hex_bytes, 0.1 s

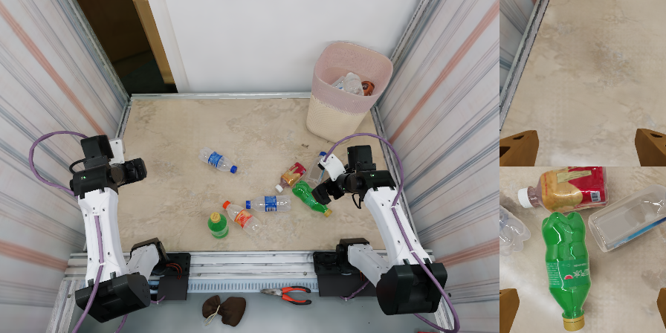R 250 815 393, -27 88 40, 80 -2 60, 92. L -379 725 394, -17 83 53, 95 0 30, 63. Camera 962, -1 87 49, 100 1 0

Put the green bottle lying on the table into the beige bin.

7B27C882E8167F37E70008008008008008008004F0
